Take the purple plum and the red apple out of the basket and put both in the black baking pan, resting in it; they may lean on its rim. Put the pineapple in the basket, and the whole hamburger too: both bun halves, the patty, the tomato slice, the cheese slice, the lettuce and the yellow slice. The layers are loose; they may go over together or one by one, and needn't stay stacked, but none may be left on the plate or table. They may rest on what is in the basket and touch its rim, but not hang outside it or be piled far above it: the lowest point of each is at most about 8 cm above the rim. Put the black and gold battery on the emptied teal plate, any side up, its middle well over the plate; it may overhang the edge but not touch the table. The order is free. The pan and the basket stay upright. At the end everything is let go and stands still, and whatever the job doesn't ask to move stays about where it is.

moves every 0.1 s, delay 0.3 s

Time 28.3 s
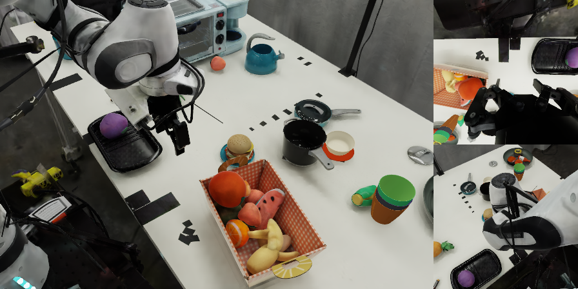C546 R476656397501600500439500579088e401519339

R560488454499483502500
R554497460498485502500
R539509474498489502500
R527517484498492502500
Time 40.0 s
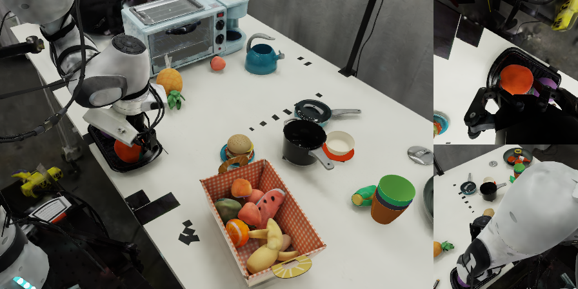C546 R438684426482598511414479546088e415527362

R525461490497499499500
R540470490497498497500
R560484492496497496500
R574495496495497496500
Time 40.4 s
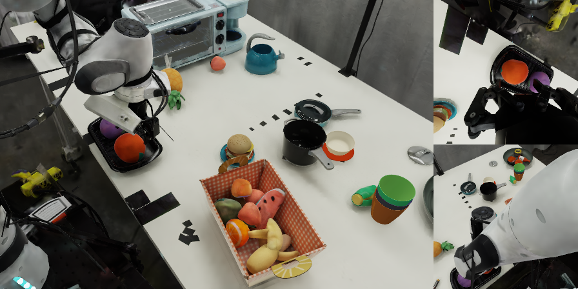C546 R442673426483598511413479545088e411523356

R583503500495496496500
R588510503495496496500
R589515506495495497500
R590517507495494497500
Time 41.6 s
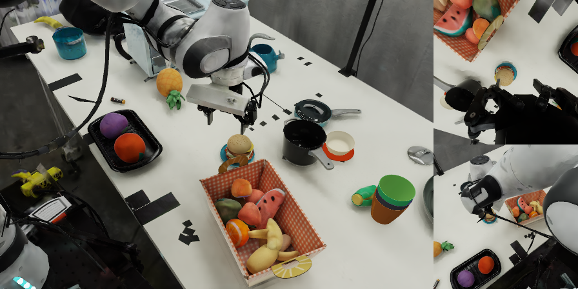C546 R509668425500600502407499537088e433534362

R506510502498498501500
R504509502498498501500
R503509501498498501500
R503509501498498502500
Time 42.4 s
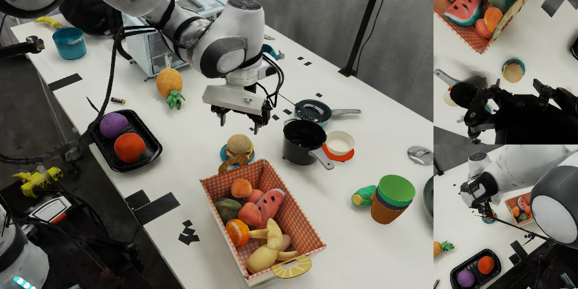C546 R514670426500600500406500535088e437538365

hold
R499498499
R499497499
R498498500
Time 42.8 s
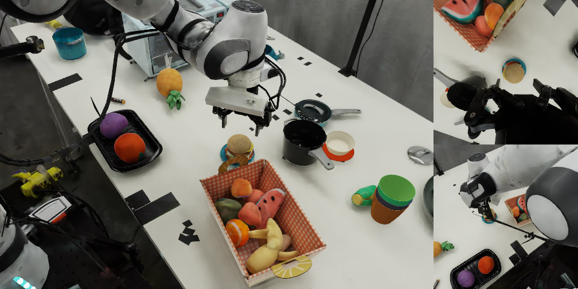C546 R515672426499600500406500534088e438539366

R498498500
R498498500
R498498500
R498498500
R498498500
R498504499500503500500
R498510499500506500500
R498525498500509499500
R498541498500511499500
R499551499500509499500
R501555500501507498500
R503547502501505498500
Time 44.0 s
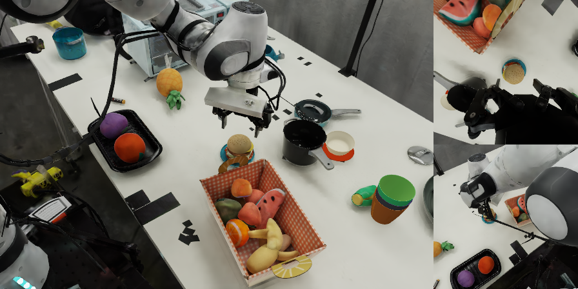C546 R514674426499600499408499539088e439541367

R505538503501504498500
R506528503501503498500
R508522504501503497500
R509516505501502497500
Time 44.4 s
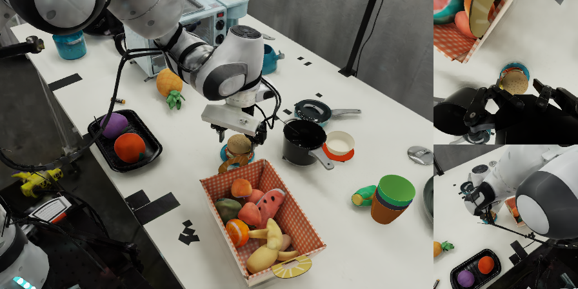C546 R512688424498600499409498542088e443545369

R509512505501502497500
R508509504501502497500
R508508504501502497500
R508508504501502497500
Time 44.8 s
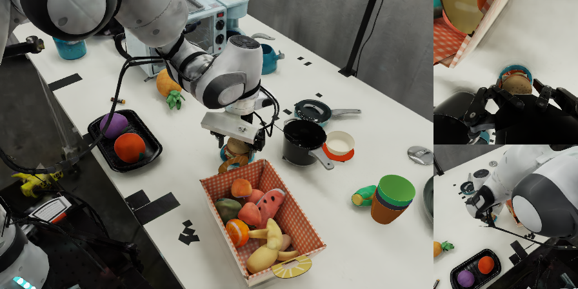C546 R512691425497600499409498542088e445548371

R506507503501502498500
R504506502
R502503501
hold
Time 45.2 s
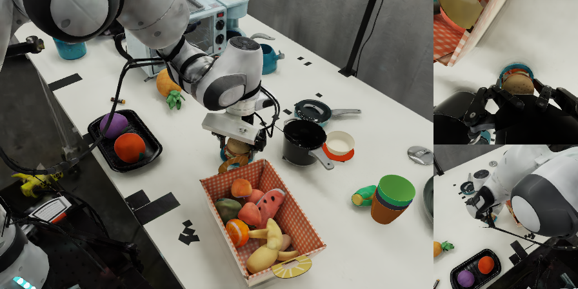C546 R513692425499600500410499543088e445549371

hold
R499498500
hold
hold
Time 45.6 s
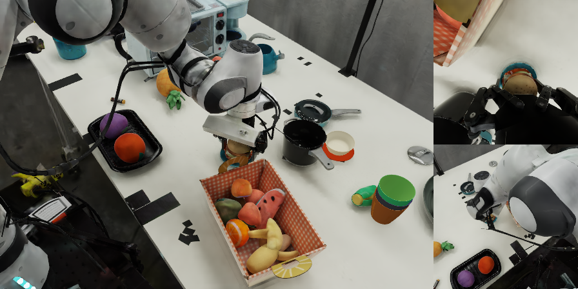C546 R514694426500600500410500544088e446550372

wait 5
R499499500500500500460
R499499499500500500460
R499499499500500500460
R498499499500500500460
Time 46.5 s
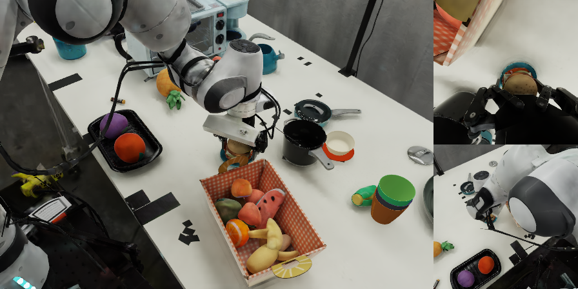C546 R514694426500600500410500544086e446550372

R498499499500500500460
R498499499499500500460
hold
hold
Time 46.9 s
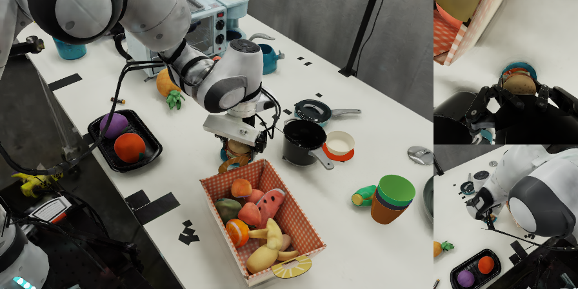C546 R514693426500600500410500544080e446550372

hold
hold
hold
hold
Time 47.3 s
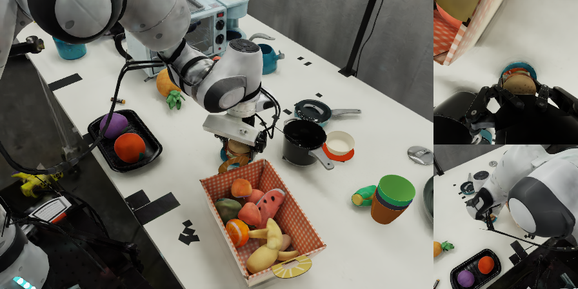C546 R514693426500600500410500544080e446550372

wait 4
R500495500
R500491500
R500477499
R500465499
R500447495500502500490
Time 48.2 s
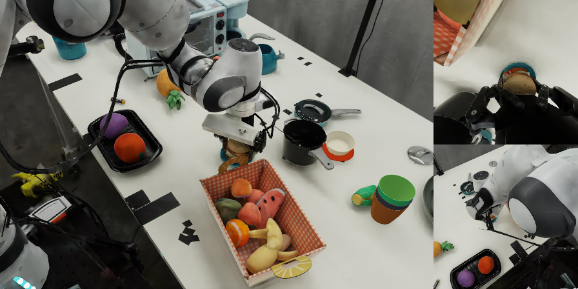C546 R514693426500600500410500544080e445549372

R499433491500503500490
R499423477500505500490
R499418465500506501490
R499427445501511501490
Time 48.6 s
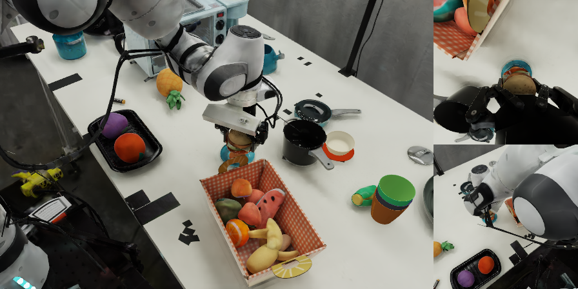C546 R515681426500600500411500545080e440543368

R500439430501515501490
R500462416501517501490
R500480409501518501490
R499495408502517501490
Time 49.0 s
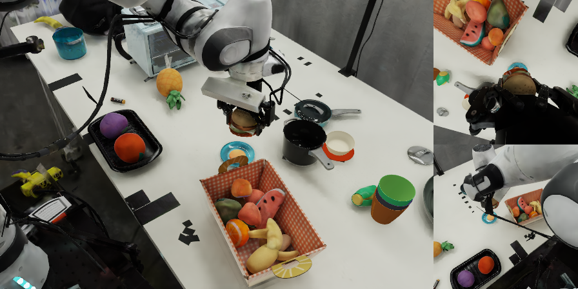C546 R517658413501600499416501553080e431532358

R500503409502516500490
R502505411502515499490
R506505413503514498490
R508510417503514498490
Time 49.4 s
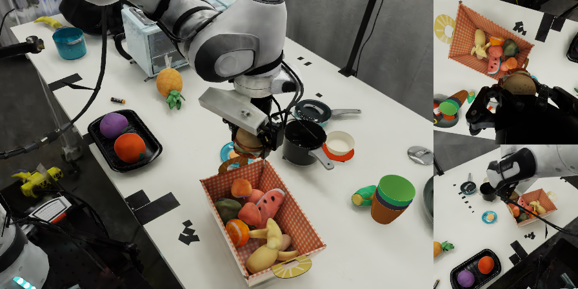C546 R518653384499600497427501569080e425525348

R509515420503514497490
R509529438502511497490
R509542455502507497490
R509550477502503497490
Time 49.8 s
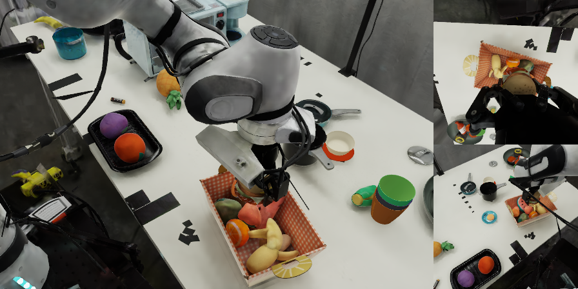C546 R518655356498600498440500580080e423524341

R511555491
R513552497
R514546500
R514537500
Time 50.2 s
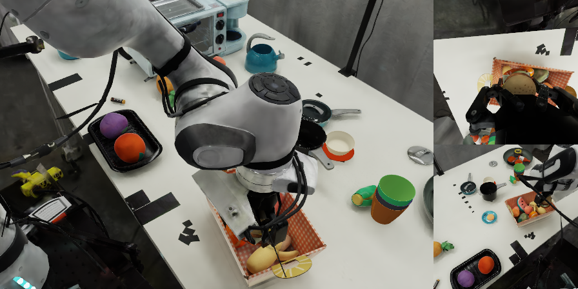C546 R517666345498600500447499585080e428525340

R514529500
R514520500
R515513500
R515509500
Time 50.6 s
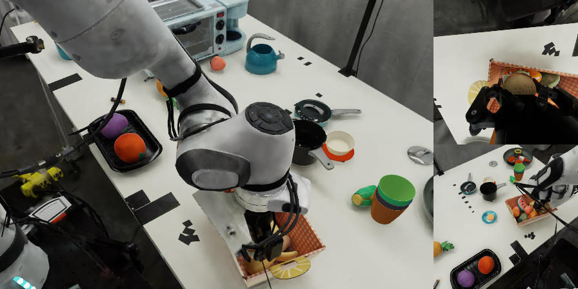C546 R517677345499600499447500585080e434529343

R515507500
R515507500
R515507500
R513506500
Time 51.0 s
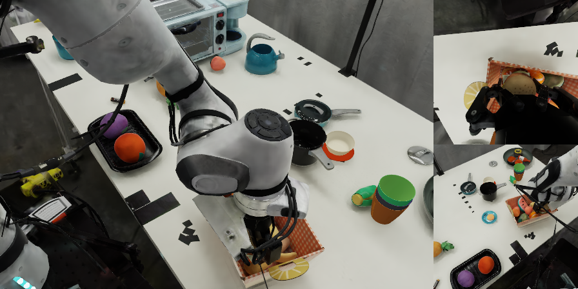C546 R517678345498600499447500585080e436530343

R509505500
R505503500
R502501501
hold
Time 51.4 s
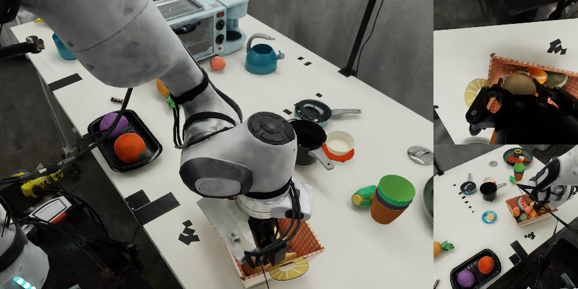C546 R520680345500600500446500584080e438531343

R499498501
R499498500
R498498500
R498498500
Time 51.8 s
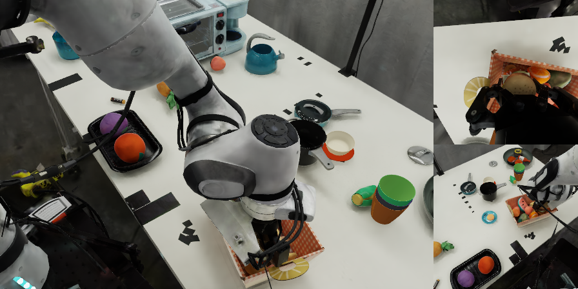C546 R521680345500600500446500584080e439532343

R498498500
R498498500
R498498500
R498498500
R498498500500500500514
R498498500500500500508
R498498500500500500508
R498499500
R498499500
R497500500
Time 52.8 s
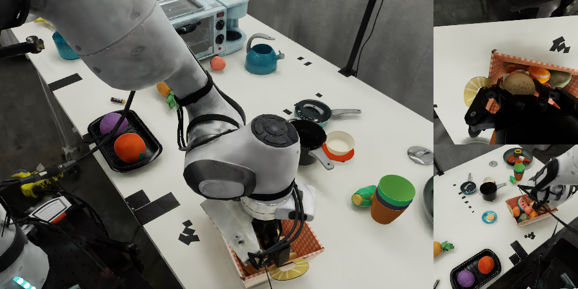C546 R521680345501600500446500584088e439532343

R497501500
R498501500
R498501500
hold
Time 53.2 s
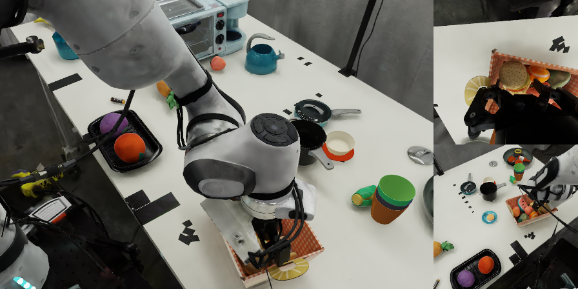C546 R521680345501600500446500584088e439532343

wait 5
R501494500
R501488500
R500472500
R499457499
R496441507
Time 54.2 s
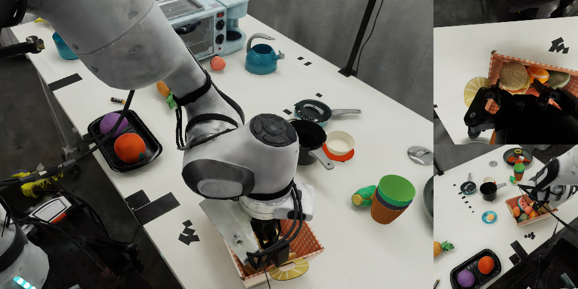C546 R521679345501600501445500584088e437531343

R495430514
R492437537499501502494
R491448556498502502494
R490470572498502502490
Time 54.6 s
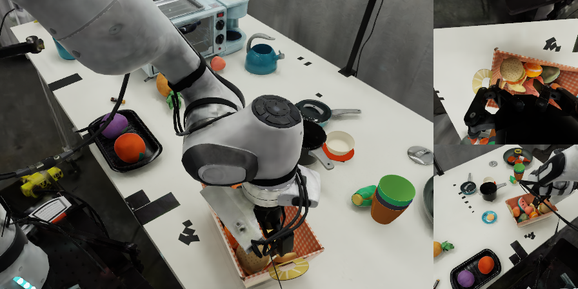C546 R522666347501600501445500584088e430527341

R492487581497501502495
R494499584497501502492
R496504583497501502500
R500508582497502502492
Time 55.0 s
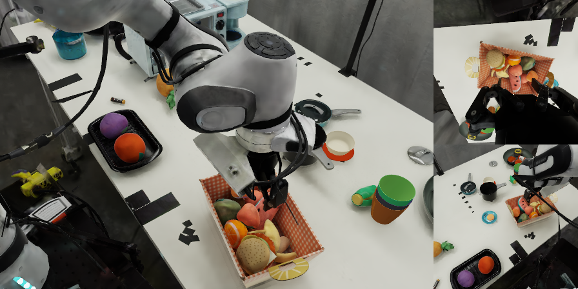C546 R518653368502600503446499584077e421523342

R503511582496502502495
R504519582496502502491
R505526582496502502495
R506543574496501502493
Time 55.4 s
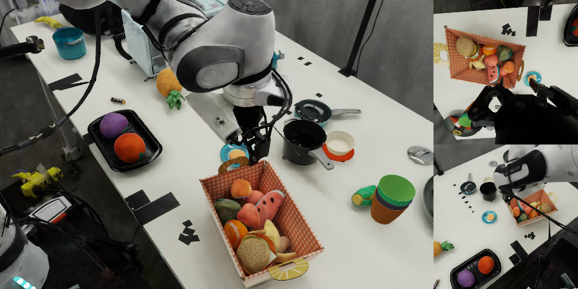C546 R513652394501600503446498584068e422525348

R508557567496501502500
R511565548497501501500
R514568533
R516556518
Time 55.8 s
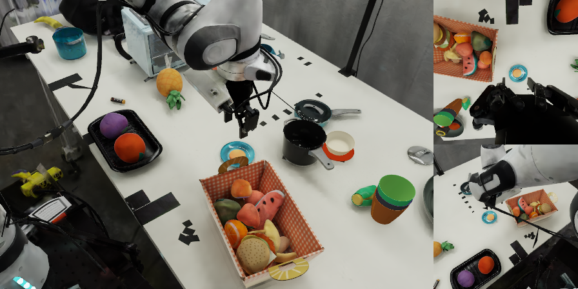C546 R510659417500600502446498584060e428530358

R515543510
R514526507
R513514506
R512508506
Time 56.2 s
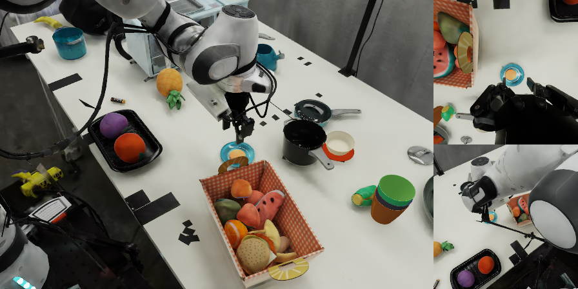C546 R510676424499600501446499584060e436537366

R511506505
R509507504
R508508503
R507508503
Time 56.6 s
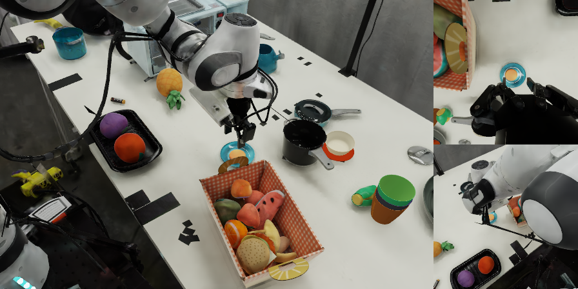C546 R511677425499600501446499584060e438540368

R505506502
R504504502
R502501501
hold
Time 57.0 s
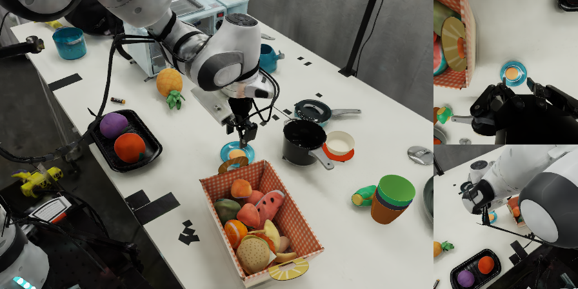C546 R512679426500600500447500585060e439541368

R499498499
R499498498
R498498498
R498498498
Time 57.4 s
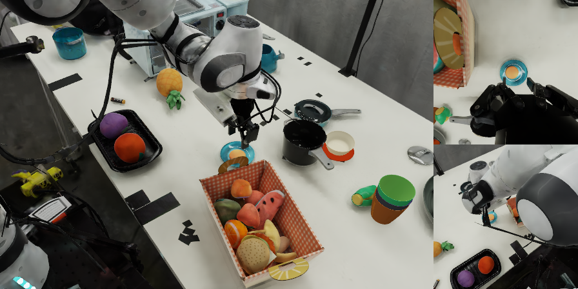C546 R513680426500600500447500585060e440542369

R498498499
R498498499
R498498499
R498498498
R498499498499497500500
R498499498499494500500
R498502498500486501500
R498504498500478501500
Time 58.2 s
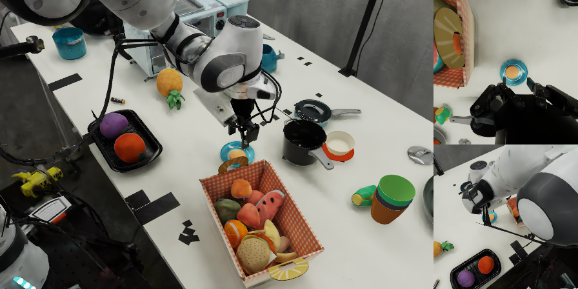C546 R514680426500600500447500585060e440542369

R498507496500468501500
R498510495500461501500
R498512496500456501500
R499514497500454501500
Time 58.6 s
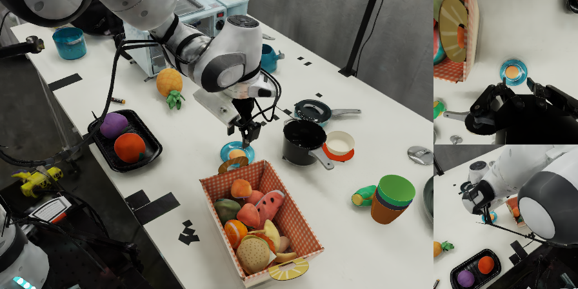C546 R513680426501600500433501574060e441542368

R499515498500455500500
R500515499501456500500
R500518500501465500500
R501522501502474500500
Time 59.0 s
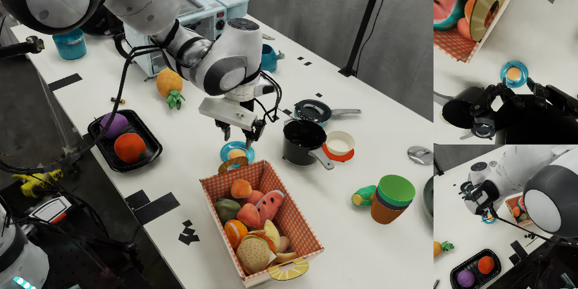C546 R513682425500600499407500538060e443543366

R501525502502484500500
R502527503502491499500
R502526504502495499500
R503524505502497499500
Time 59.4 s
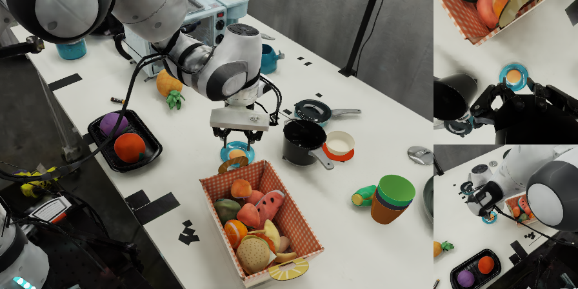C546 R512685424499600498401499511060e445544365

R504518505502498499500
R505513505
R506508505
R507506505
